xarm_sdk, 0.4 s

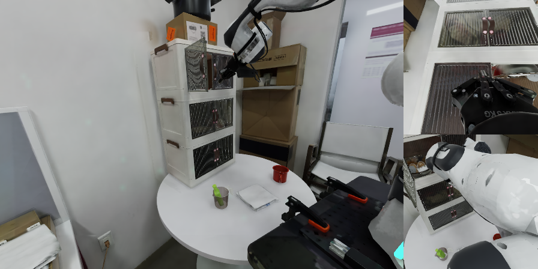R 791 -59 625, 80 17 -58, -21 98 0, 0. Camera -5 477 594, 86 -42 -30, -46 -89 -6
arm.set_servo_cartesian([790.8, -58.7, 625.1, -179.6, 54.6, -167.6])
arm.set_gripper_position(0)

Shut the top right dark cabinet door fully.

arm.set_servo_cartesian([752.7, -68.4, 625.7, -179.7, 54.5, -167.7])
arm.set_gripper_position(405)
